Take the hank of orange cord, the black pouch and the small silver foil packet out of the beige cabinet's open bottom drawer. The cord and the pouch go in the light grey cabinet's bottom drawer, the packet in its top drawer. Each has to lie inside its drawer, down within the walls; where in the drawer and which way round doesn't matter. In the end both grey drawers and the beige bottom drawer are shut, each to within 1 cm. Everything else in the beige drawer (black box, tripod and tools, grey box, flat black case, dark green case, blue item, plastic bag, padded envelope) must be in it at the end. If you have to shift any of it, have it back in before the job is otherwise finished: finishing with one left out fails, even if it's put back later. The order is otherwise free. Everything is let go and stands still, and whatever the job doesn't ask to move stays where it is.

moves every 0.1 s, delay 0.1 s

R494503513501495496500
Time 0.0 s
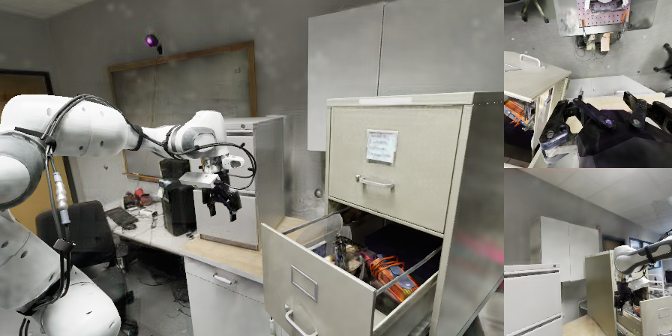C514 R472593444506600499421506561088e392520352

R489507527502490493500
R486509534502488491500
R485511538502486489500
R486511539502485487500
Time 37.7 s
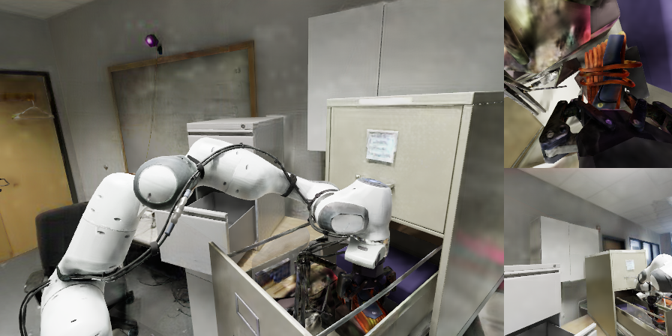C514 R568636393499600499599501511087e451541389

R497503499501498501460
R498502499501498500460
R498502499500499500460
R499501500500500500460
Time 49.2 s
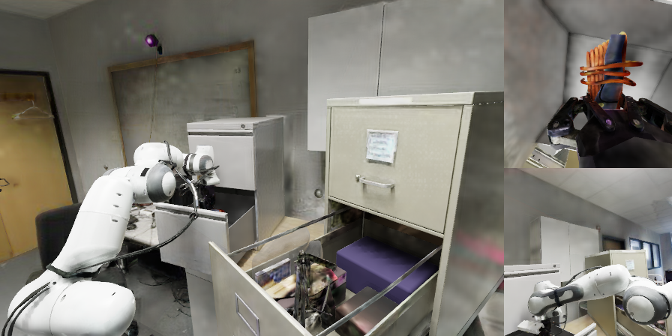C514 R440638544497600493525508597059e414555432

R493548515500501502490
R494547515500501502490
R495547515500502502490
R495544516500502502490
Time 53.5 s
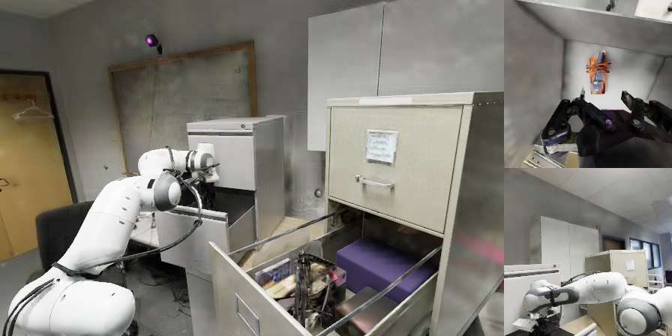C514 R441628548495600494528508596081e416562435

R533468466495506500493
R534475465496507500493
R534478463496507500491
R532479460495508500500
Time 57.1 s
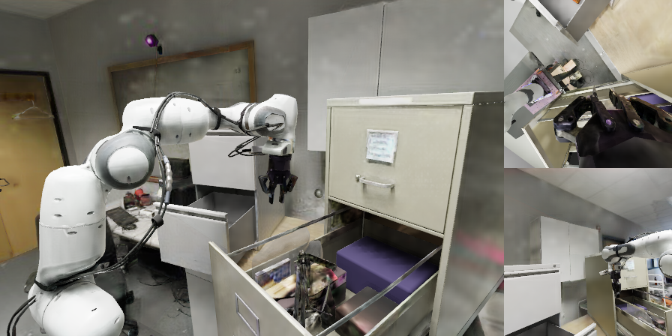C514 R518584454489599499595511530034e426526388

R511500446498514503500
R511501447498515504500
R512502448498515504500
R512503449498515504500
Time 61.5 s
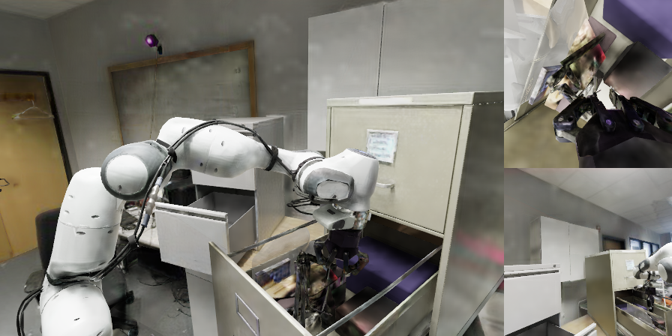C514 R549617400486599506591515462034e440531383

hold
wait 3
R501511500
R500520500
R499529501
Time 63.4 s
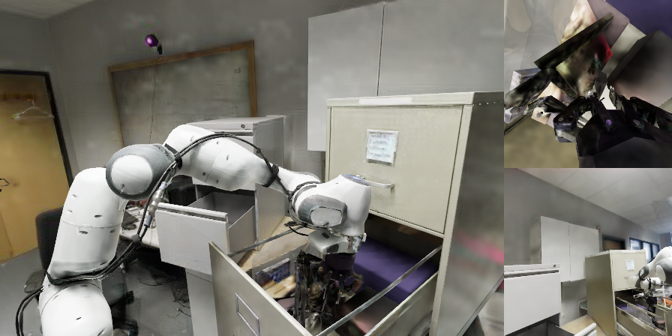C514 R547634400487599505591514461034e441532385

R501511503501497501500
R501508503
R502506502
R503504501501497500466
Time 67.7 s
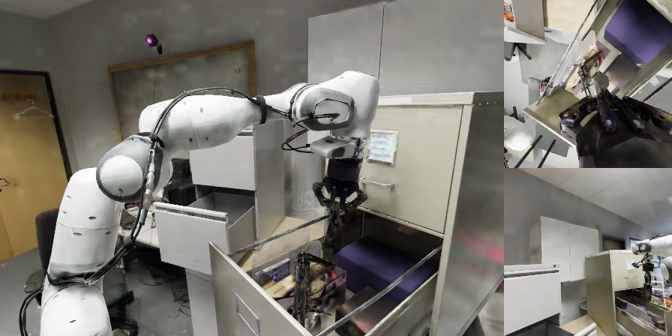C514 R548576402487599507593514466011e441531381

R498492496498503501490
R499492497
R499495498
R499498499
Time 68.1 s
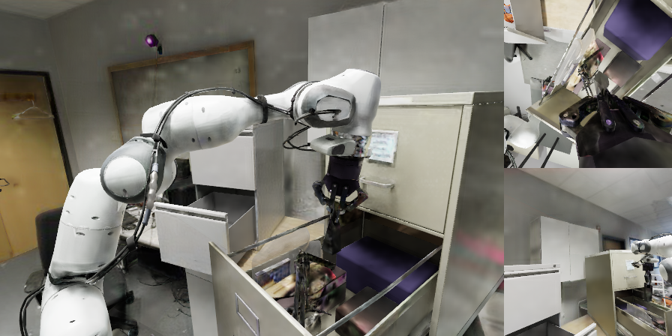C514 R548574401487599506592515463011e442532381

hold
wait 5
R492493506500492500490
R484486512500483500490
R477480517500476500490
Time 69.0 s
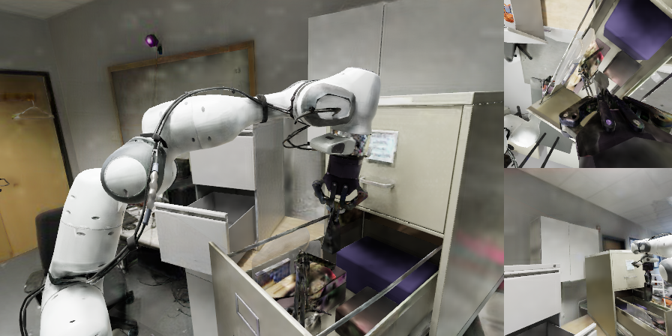C514 R546573403485599505594515470010e441532382

R473476519499472500490
R471476520499471499490
R470479520500470499490
R469484522500470499490
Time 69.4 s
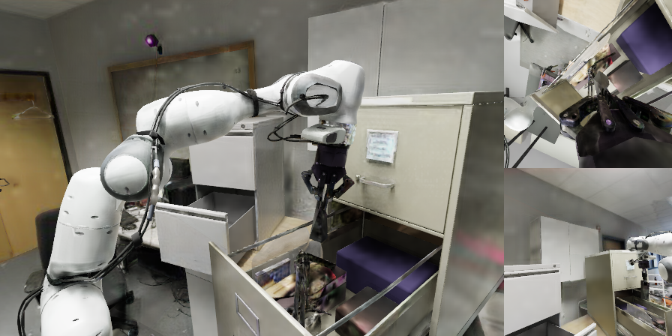C514 R540567409485599501599515493010e439531383

R467488523500470500490
R465494524500469500490
R464498525500469500490
R463500526500469500490
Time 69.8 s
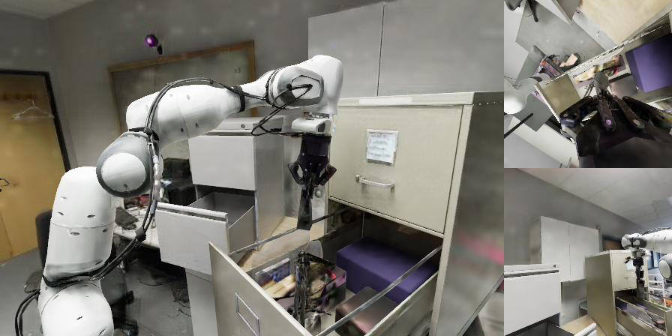C514 R531564419486599496596515524010e434528384

R463501526500469500490
R464502527501469500490
R465502527501469499490
R466503527501469499491
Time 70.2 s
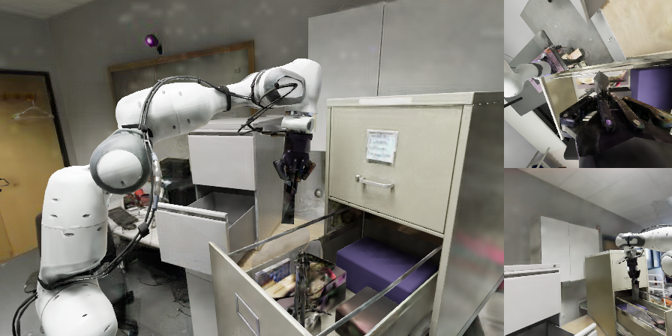C514 R522564428485599492587517547010e429526384

R468503528501469498491
R470504530501469498491
R471505531502469497491
R473506533502469497491
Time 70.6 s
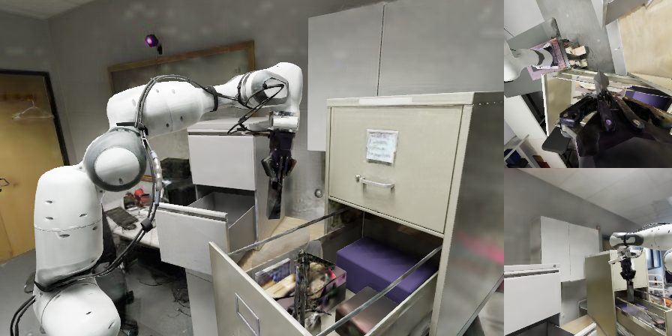C514 R513564438487599489570517570010e425525384

R474507534501469497491
R476508536501469497491
R478509538501469497491
R482510540501469497491
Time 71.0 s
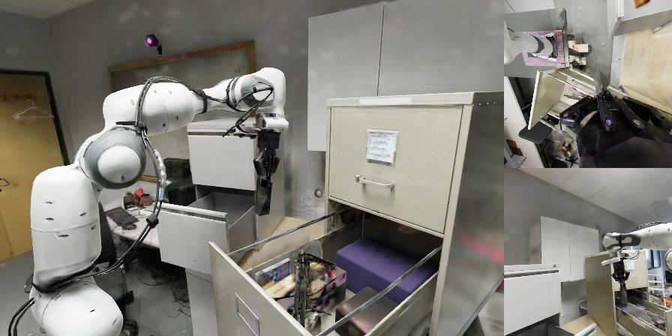C514 R504566451491599486544516588010e423525386

R484511542501470497491
R489513544501471497491
R492514545500472497491
R495514547500473497491
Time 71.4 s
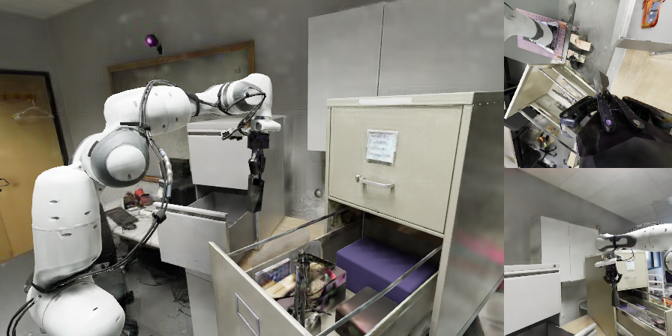C514 R499569461494599486523515596010e422526389

R496513548500473497491
R497511550501473497491
R498510551501473497491
R498510552501473497491
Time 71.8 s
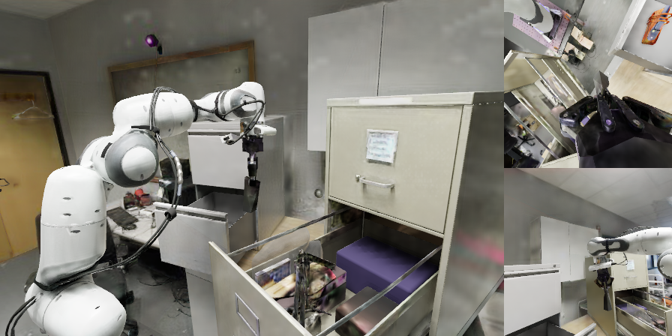C514 R496574476497599485496515599010e424529397

R498510552501473496491
R498510553501473496491
R498509554501473496491
R497509554501473496491
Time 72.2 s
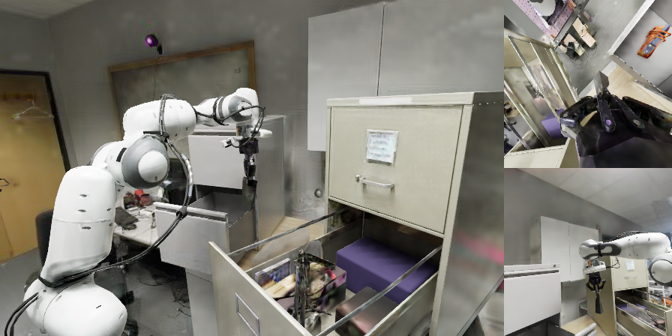C514 R494577487500599485475514596010e425533403

R497509554501473497491
R495510554501473497491
R493510553501472497491
R489510551501471497491
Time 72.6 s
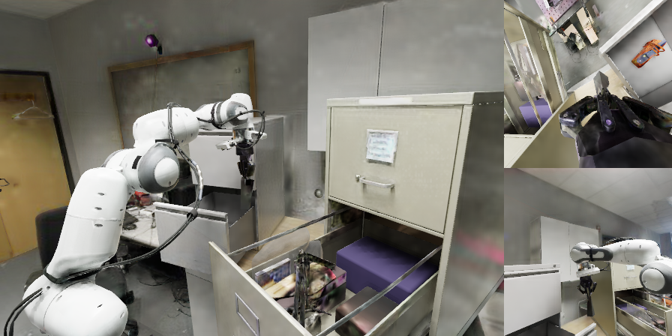C514 R491581501504599486453514587010e427539412

R485510549501471497491
R481510546501470497491
R478510545502470497491
R476510543502470497491
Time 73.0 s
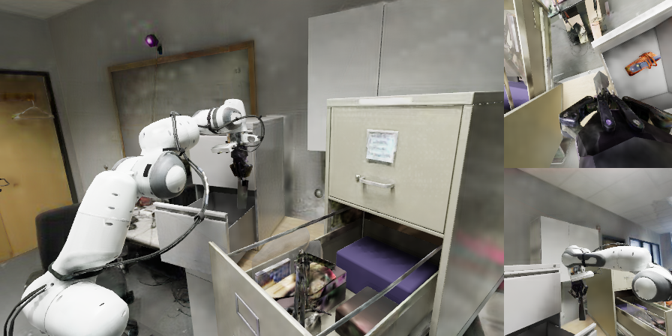C514 R484586513507599488431514571010e427545419

R474510541502469497491
R471510538503469497491
R469511537503469497491
R467512534503469497491
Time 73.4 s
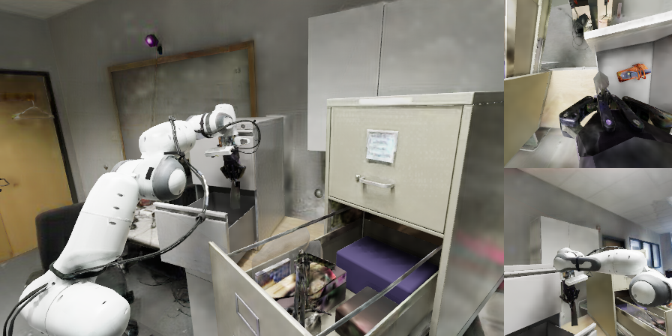C514 R474590525510599492413513547010e424547423

R466514531502469497491
R469519527502469497491
R472523524502469497491
R479529519502468497491
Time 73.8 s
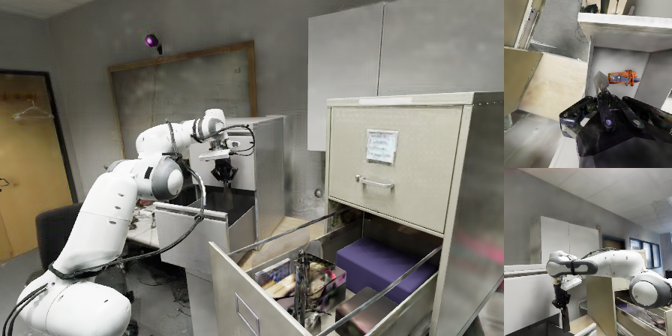C514 R466596532511599495404512525010e422548424

R483533514501468497491
R490537507501468497491
R494539502501469498491
R498540498502470498491
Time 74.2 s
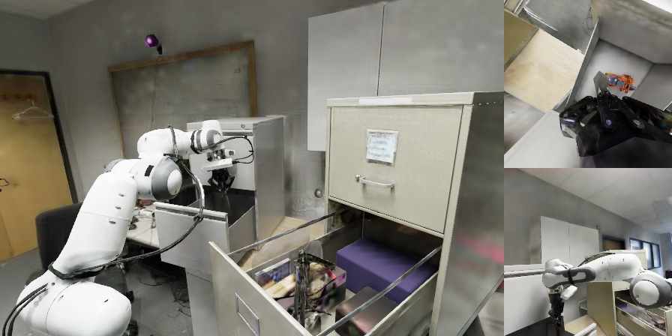C514 R464609537513599499401512497010e421547423

R499540495502470498491
R499540494502473498491
R497540494502476498491
R495540495502479498491
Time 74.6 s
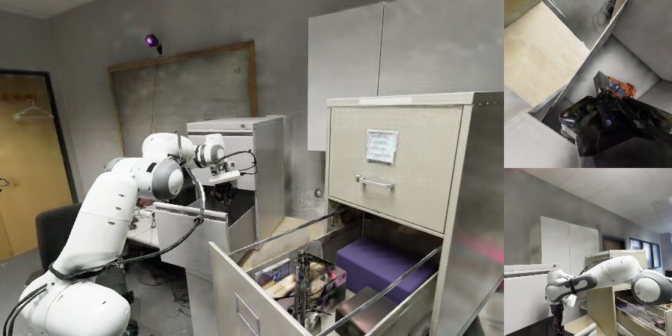C514 R466623537512599502404512474010e423546422

R494540495502484498491
R493541496503489498491
R494539498503492498491
R494528500503493498491
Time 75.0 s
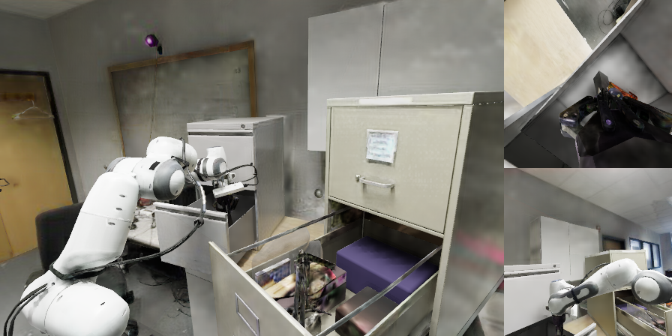C514 R466637535512599503407512466010e424546422

R494524502503494498491
R494520503503494498491
R494519504503495498491
R494515504503495498491
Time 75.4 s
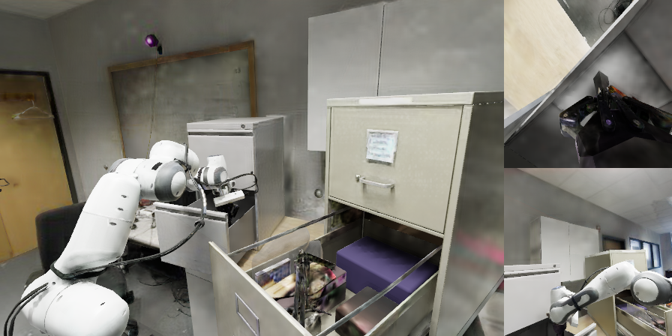C514 R466645534512599503407512465010e425548423

R495513504503495498491
R495511504503496498491
R495509504503496498491
R495509504503496498491
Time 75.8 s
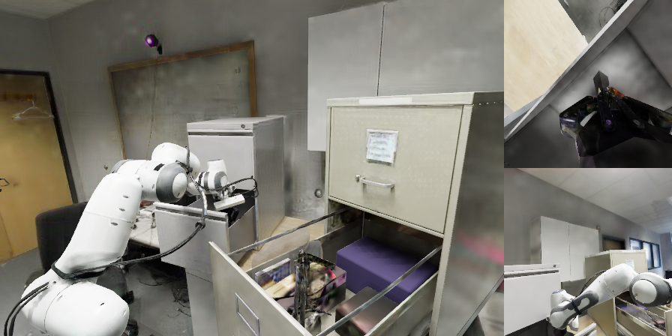C514 R466649534512599503407512464010e425549423

R495506504503496498491
R495506504503496498491
R495506505503496498491
R495506505503497498491
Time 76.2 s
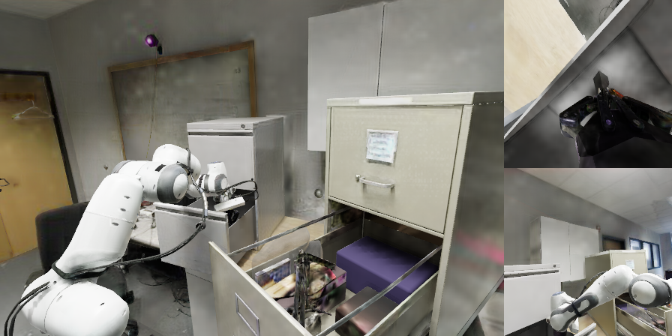C514 R466651534512599503408512464010e426549424

R495504505503497498491
R496502504503497498491
R496500504503497498531
R496499504503497498531
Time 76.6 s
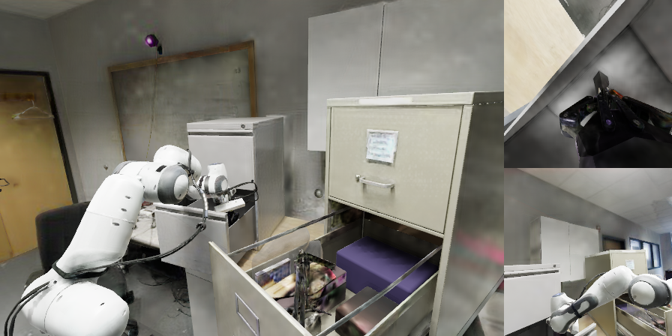C514 R466653534511599503407512464011e426550424

R495499504503497498529
R495499504503497498520
R494500502502497499511
R494500500
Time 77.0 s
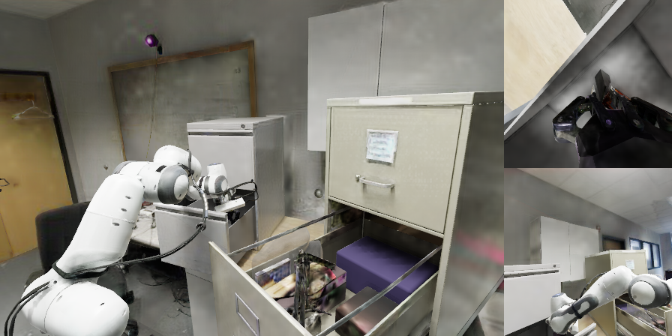C514 R466653536513599505409514462040e426550424

R496499498
R498497497
R500497497
R501498498
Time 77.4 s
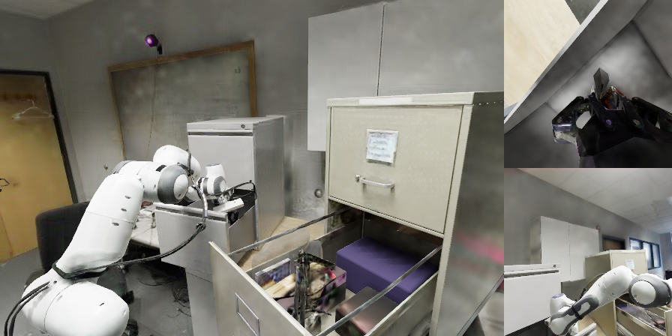C514 R465653536513599506409514461040e426549424

R500499499
hold
hold
hold
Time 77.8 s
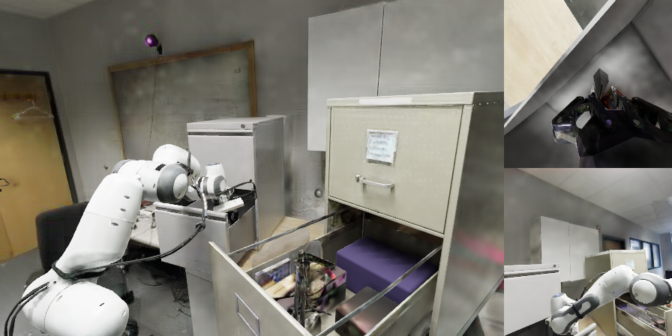C514 R465652535513599506409514461040e425548423

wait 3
R500477501
R499453501
R498431501
R497418499
R494415495500502500495
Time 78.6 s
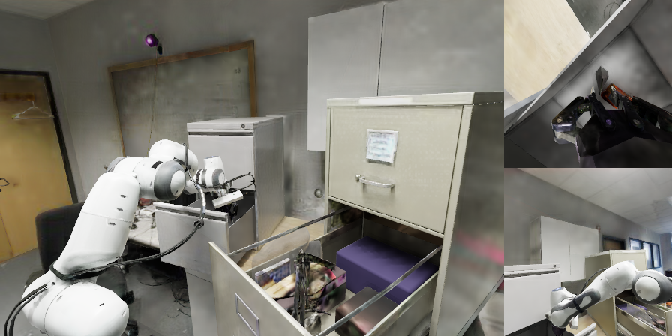C514 R465637536515599507409517462040e424544420

R491418492501503500495
R485424486505506498485
R479427481508509497488
R474436474510512496480
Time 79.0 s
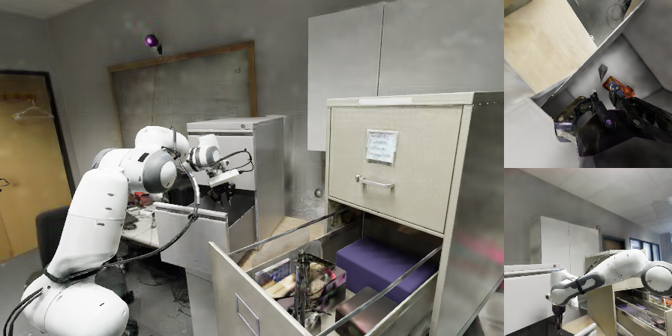C514 R463609535520597514408523469023e418535410

R471444467511513495490
R471459463511512494487
R471472460511512493500
R470486457511511494500
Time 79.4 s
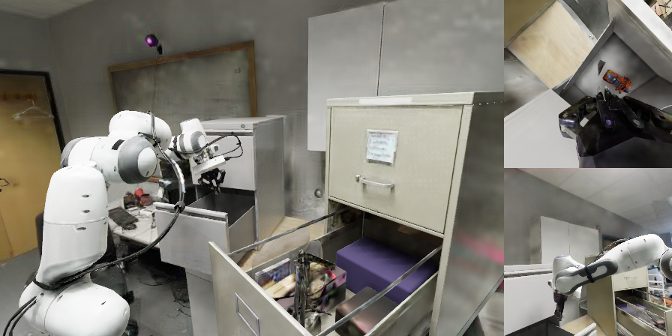C514 R455596528527594521407531481010e412527398

R469494455511510494500
R470499454510509495500
R470500453510509495500
R470499453510509495500
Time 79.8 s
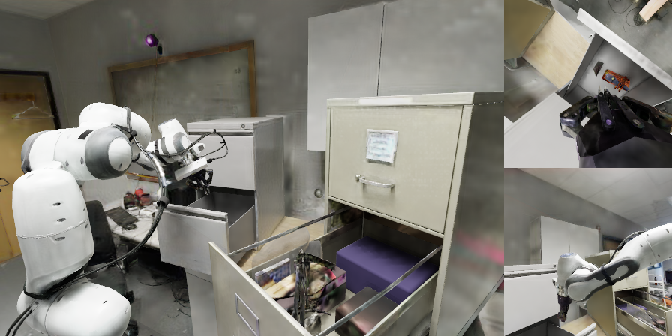C514 R445594518535589528408539493010e404521383

R470498455510509495500
R470497455510509495500
R470497456511509495500
R471496457511509496500
